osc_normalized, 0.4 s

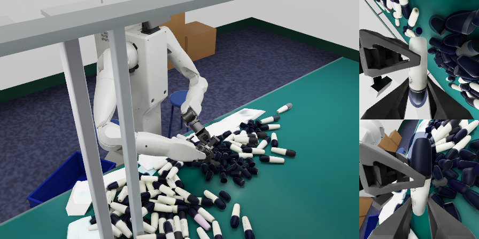R 524 -109 144, -34 73 -59, 88 2 -48, 30. L 538 -68 171, 88 -27 -40, -13 66 -74, 35. Camera 1203 -1325 1304, -47 68 -56, 82 57 0

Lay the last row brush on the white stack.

[0.000, 0.000, 0.000, 0.000, 0.000, 0.000, -0.05, 0.003, -0.005, 0.001, -0.001, 0.001, -0.003, 0.46]
